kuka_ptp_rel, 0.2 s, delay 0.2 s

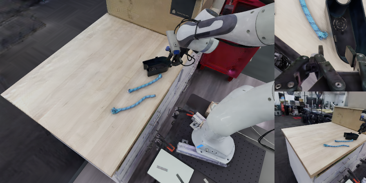R joints -17 -22 -21 -157 20 146 85, 372 -215 125, 36 14 -92, 64 -76 13, 45. Camera 132 472 841, 32 -47 -82, -83 -56 0

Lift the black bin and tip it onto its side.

PTP_REL {A1 1.04, A2 1.81, A3 -0.45, A4 0.04, A5 1.81, A6 1.11, A7 -2.55}
GRIP(44.6)
